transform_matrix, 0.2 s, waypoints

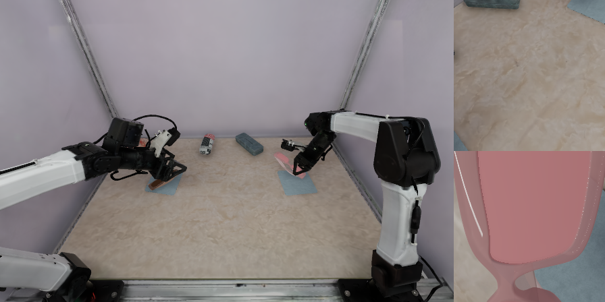R 395 -275 97, 2 34 -94, 75 -63 -21, 42. L 301 164 232, 52 -61 -59, -76 -65 0, 69. Camera -169 -4 667, 77 1 -64, 0 -100 -2
right matrix: 0.663 0.748 0.019 0.395 0.701 -0.630 0.335 -0.275 0.263 -0.209 -0.942 0.097; gripper: 0.042
left matrix: 0.381 -0.764 0.521 0.301 -0.457 -0.646 -0.612 0.164 0.804 -0.005 -0.595 0.232; gripper: 0.069

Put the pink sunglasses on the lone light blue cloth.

right matrix: 0.755 0.645 -0.119 0.388 0.655 -0.737 0.165 -0.314 0.019 -0.202 -0.979 0.082; gripper: 0.035
left matrix: 0.379 -0.765 0.520 0.301 -0.452 -0.644 -0.617 0.163 0.807 -0.001 -0.590 0.234; gripper: 0.070
